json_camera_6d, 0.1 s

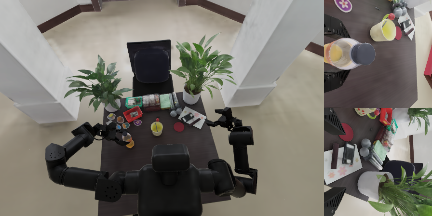R 343 51 1256, -54 -23 81, 75 -57 34, 108. L -246 223 1242, 71 34 62, 4 86 -51, 61. Camera 1323, 0 -51 -86
{"right": {"position": [0.343, 0.051, 1.256], "rotation": [-0.387, -0.789, -0.477, 0.748, -0.571, 0.338], "gripper": 0.108}, "left": {"position": [-0.246, 0.223, 1.242], "rotation": [0.705, -0.391, -0.592, 0.043, 0.857, -0.514], "gripper": 0.061}}

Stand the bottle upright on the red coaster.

{"right": {"position": [0.343, 0.051, 1.256], "rotation": [-0.387, -0.789, -0.477, 0.748, -0.571, 0.337], "gripper": 0.108}, "left": {"position": [-0.247, 0.218, 1.233], "rotation": [0.706, -0.391, -0.590, 0.043, 0.856, -0.516], "gripper": 0.048}}
